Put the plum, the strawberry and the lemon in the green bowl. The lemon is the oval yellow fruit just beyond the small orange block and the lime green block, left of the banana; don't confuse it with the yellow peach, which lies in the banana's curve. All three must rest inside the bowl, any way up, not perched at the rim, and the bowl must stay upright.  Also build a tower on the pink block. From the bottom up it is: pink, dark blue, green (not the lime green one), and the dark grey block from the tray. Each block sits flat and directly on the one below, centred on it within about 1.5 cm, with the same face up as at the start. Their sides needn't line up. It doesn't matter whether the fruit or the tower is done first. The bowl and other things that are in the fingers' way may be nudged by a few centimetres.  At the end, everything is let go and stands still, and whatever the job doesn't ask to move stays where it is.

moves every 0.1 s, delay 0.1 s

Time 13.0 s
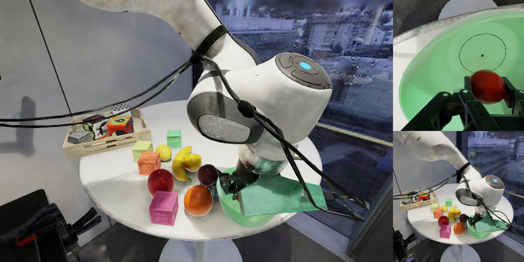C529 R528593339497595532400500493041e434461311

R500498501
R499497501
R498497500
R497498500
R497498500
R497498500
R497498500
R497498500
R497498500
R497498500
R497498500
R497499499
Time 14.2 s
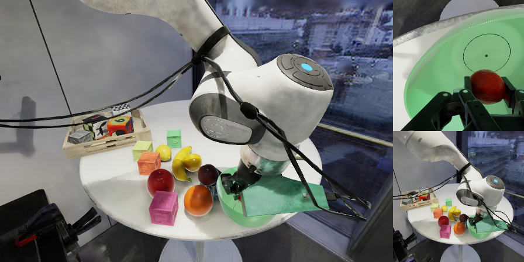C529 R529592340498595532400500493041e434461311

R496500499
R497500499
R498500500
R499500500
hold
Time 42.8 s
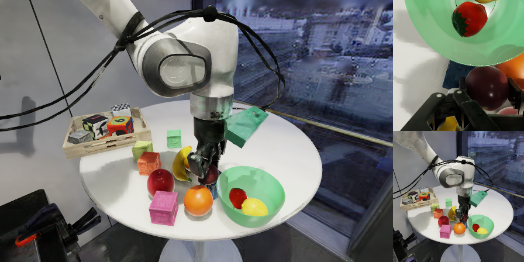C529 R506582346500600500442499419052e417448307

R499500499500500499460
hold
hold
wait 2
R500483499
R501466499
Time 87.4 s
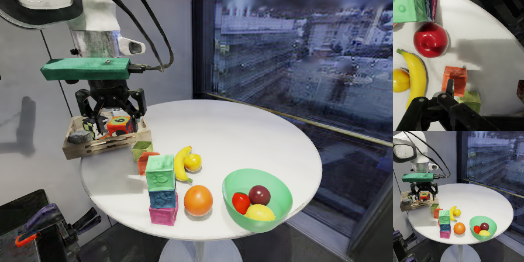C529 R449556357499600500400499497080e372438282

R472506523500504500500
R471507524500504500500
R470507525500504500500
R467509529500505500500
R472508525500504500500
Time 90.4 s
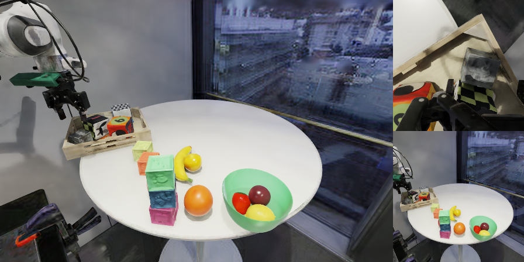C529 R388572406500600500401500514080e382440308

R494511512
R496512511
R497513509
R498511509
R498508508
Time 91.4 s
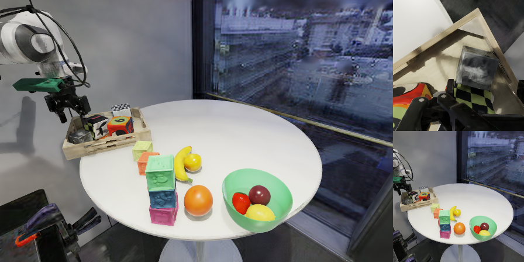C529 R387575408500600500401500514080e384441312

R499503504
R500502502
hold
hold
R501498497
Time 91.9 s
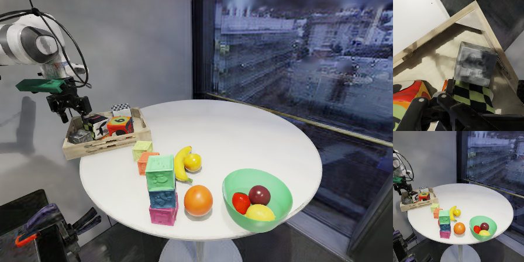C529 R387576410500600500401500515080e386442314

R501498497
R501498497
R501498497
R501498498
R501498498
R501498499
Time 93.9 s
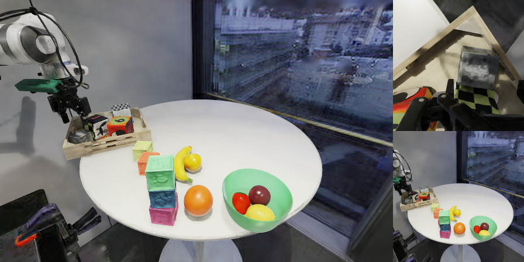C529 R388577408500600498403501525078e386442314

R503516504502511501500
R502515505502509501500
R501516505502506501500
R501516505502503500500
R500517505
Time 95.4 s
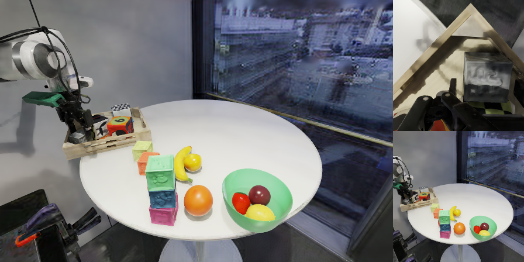C529 R389587408501600499406501535074e390445320

R498512504
R498510505
R497508506
R497507506
R497506505
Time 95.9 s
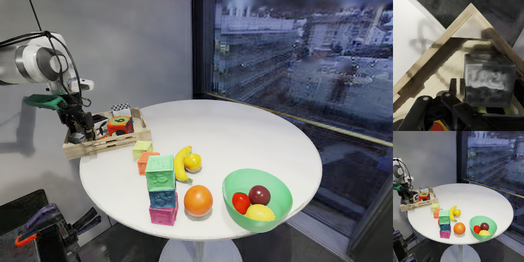C529 R389589408500600499407500536074e391445322

R499505504
R500502503
R501500502
R501499502
R500498502
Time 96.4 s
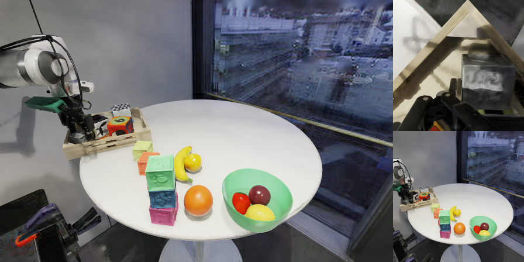C529 R389591409500600500407500536074e392446323

hold
hold
hold
hold
hold
R500500499500500500460
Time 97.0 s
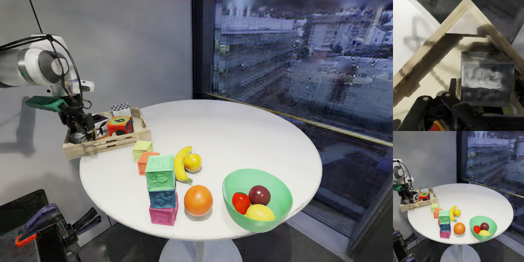C529 R389590410500600500407500536074e392446323

R500500499500500500460
R500500499500500500460
R500500499500500500460
R500500499500500500460
R500500498500500500460
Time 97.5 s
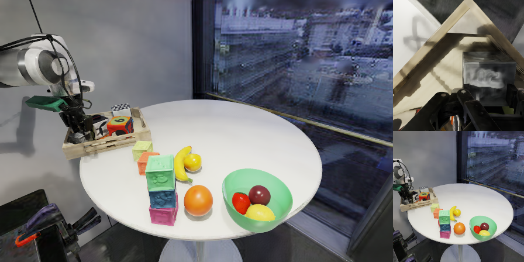C529 R389590410500600500407500536045e392446323

R500501498500500500460
R500501498500500500460
R500501498
R499501498
R499501498
R499501498
R500480498
R501459497
R504445494
R509435491
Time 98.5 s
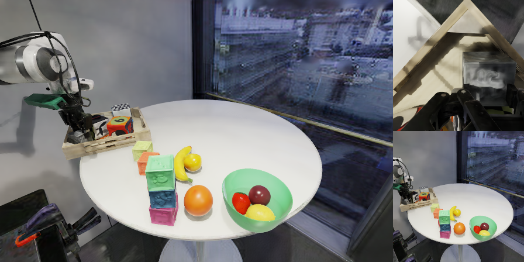C529 R388585410499600500407499537045e389444319

R515437485
R520443479
R525453473
R528462469
R533471464
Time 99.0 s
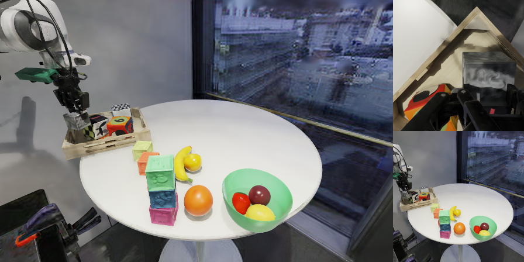C529 R395566406500600500407500537045e381439306

R536477461
R530482465
R530485464
R530486464
R533486462
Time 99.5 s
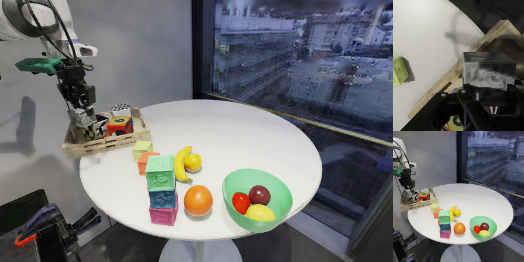C529 R407560396501600499407501537045e377438296

R527488468
R527487468
R527487467
R531487464
R525488469
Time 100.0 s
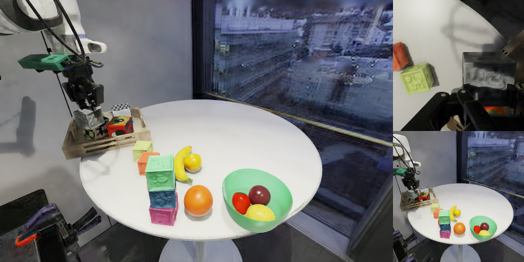C529 R418557387501600499407501537045e375437290

R526488468
R527488468
R531487465
R525489470
R527489469
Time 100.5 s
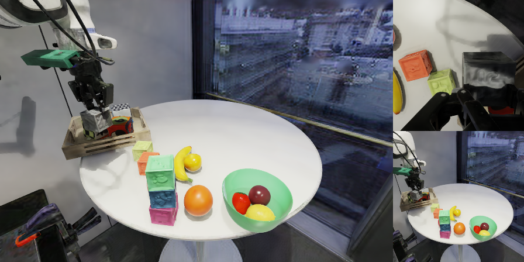C529 R431553377500600499408500538045e373437285

R528489468
R532488464
R527489469
R527489468
R528489468500497499490
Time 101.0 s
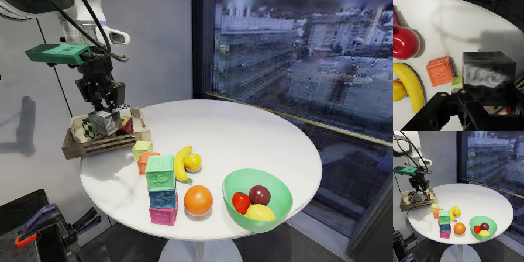C529 R441550367499600500408499538045e372438282

R532488465500497499490
R526489471
R527488470
R529487470
R534485468
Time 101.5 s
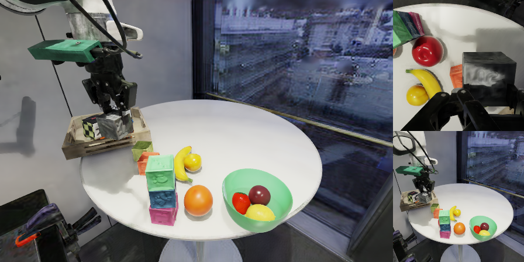C529 R452548357500600499408500538045e371438280

R528486474
R530486474
R531486473501497501490
R535485470500497501490
R530488475
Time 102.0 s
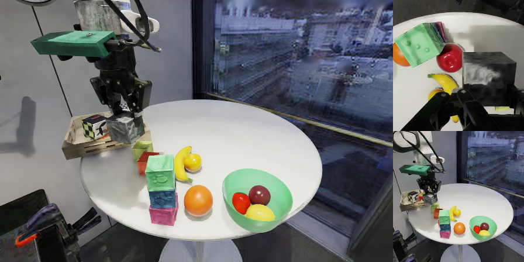C529 R463545347500600500407500538045e372438279

R532490475
R532493476
R532494476
R529495478
R525497481
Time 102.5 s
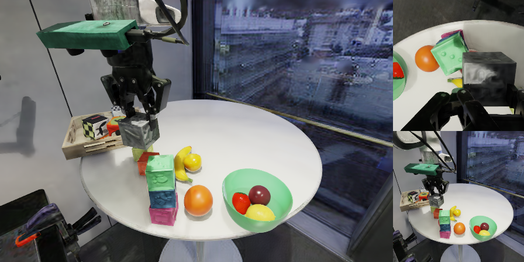C529 R473542338500600500408500538045e375438280

R521500485
R518501487
R514500491
R512501493
R511502495
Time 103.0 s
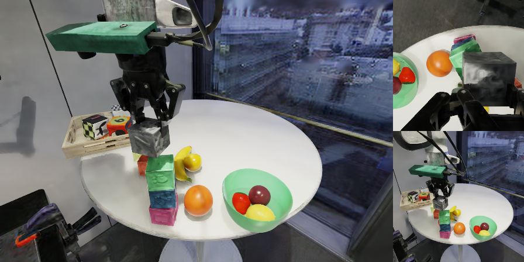C529 R478543334499600499408500538045e378437282

R509502496
R509503496
R509505497501497499490
R509506498501497499490
R509507498501497498490
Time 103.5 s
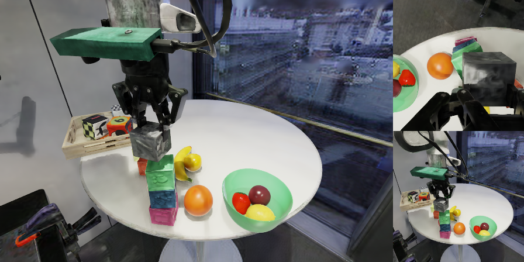C529 R479545333498600499407499538045e379437282

R508505498501498498490
R507503498502498498490
R506501498502498498490
R505500498502498499490
R504500498502498499490
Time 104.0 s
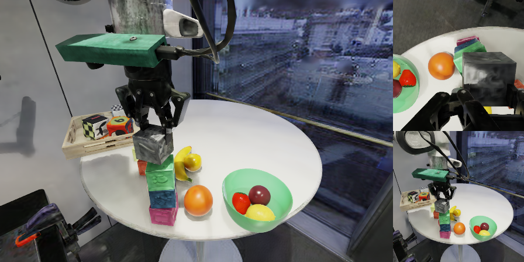C529 R479546333499600499407499538045e380437283

R504500498502498499490
R504500498
hold
hold
R498501502
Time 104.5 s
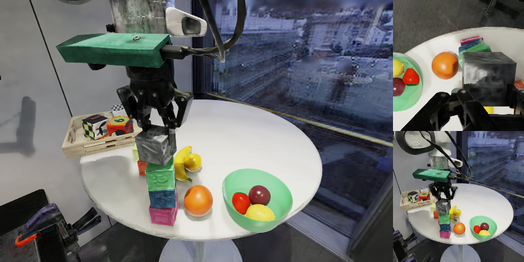C529 R481546332500600499407500536045e380437283

R498501503
R498500502
hold
hold
hold
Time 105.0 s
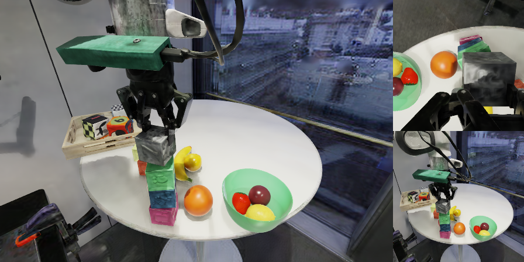C529 R481547332499600500407499536045e380437283

R499503501
R500506501
R500509501
R501510501
R501511501
R501510501
R501507501
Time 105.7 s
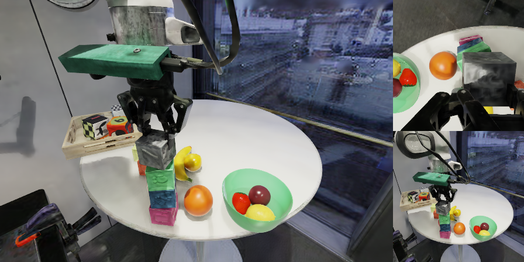C529 R480550333500600501407499536045e381437284

R501504501
R501502501
hold
hold
R501501501499499500540
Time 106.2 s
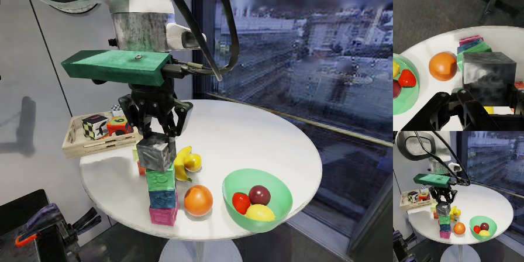C529 R481551333500600500407499536045e382437284

R501500501499499500540
R501500501499500500540
R501499500499500500535
R501499500500500500525
R502499500500500500515
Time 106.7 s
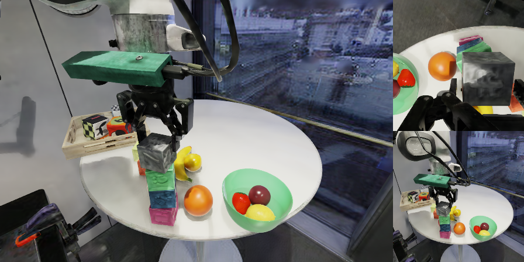C529 R480551333499600500407499536083e382437284

R502499500500500499506
hold
hold
hold
hold
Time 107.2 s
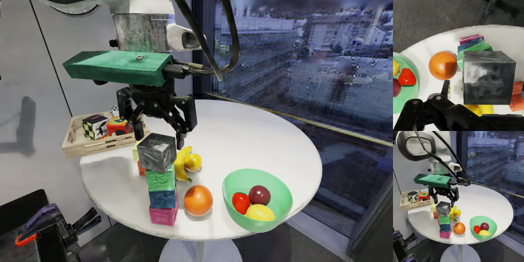C529 R481551333500600500407500536088e381437284

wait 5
R500480499
R500460499
R498442499
R495430498
R493447498
R492468499
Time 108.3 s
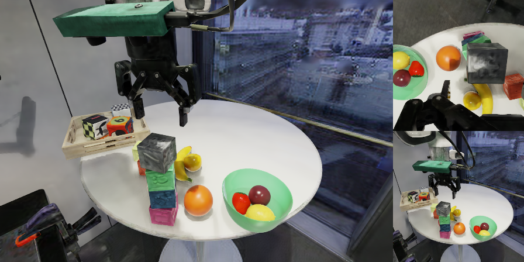C529 R483534333502600501406501535088e378437282

R492488499
R492499499498501503500
R493501499498501503500
R494501499498501502500
R496500500
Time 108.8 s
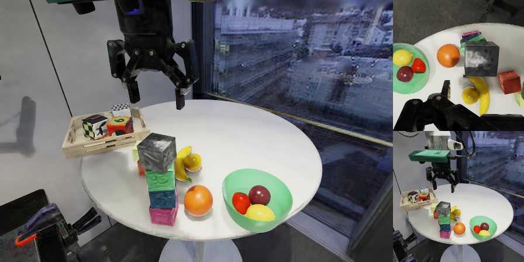C529 R481531333501600501406500535088e376437280

R498500500
R499499500
hold
hold
hold
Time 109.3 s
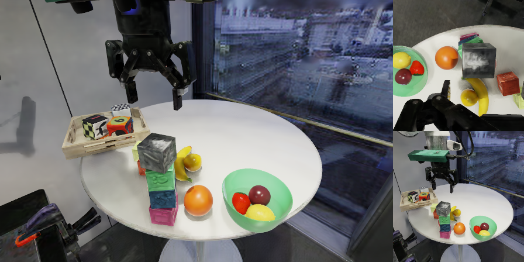C529 R481531333500600500407500536088e376437280

hold
hold
hold
hold
hold
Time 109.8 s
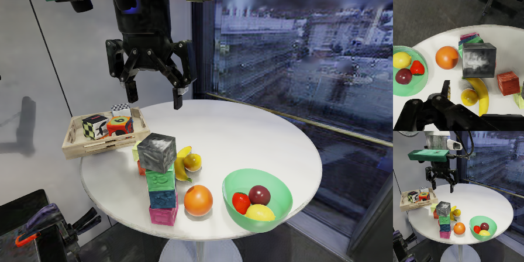C529 R481531333500600500407500536088e376437280

hold
hold
hold
hold
hold
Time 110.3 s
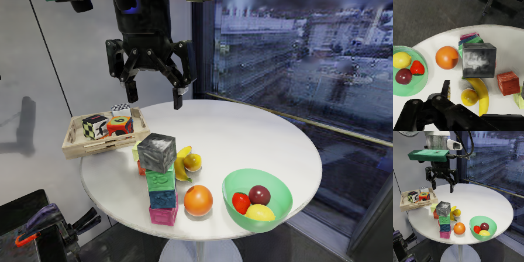C529 R481531333500600500407500536088e376437280

hold
hold
hold
